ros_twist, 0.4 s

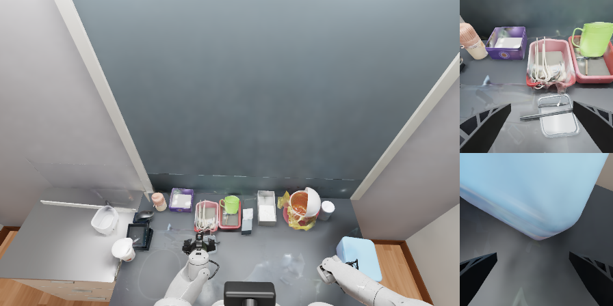R 263 -464 73, 15 -45 -88, -91 -40 5, 89. L 386 203 149, 69 12 -72, 9 -99 -9, 89. Camera -61 47 1329, 65 2 -76, 3 -100 1

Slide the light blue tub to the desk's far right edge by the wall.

right_twist: {linear: {x: -0.049, y: -0.012, z: -0.003}, angular: {x: -0.05, y: 0.03, z: 0.40}}
right_gripper: {position: 0.089}
left_twist: {linear: {x: 0.000, y: 0.000, z: 0.000}, angular: {x: 0.00, y: 0.00, z: 0.00}}
left_gripper: {position: 0.090}
